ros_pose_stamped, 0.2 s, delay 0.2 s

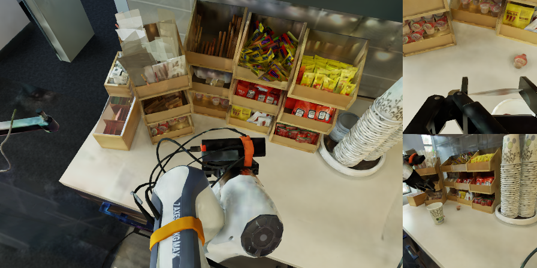R 446 44 193, 64 33 -70, 41 -91 -5, 64. Camera 133 -9 841, 48 18 -86, 34 -94 -1
pose: {position: {x: 0.4456, y: 0.0440, z: 0.1933}, orientation: {x: -0.902, y: -0.184, z: -0.376, w: 0.105}}
gripper: {position: 0.0643}

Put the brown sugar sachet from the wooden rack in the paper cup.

pose: {position: {x: 0.4357, y: 0.0106, z: 0.1924}, orientation: {x: -0.898, y: -0.208, z: -0.379, w: 0.083}}
gripper: {position: 0.0445}
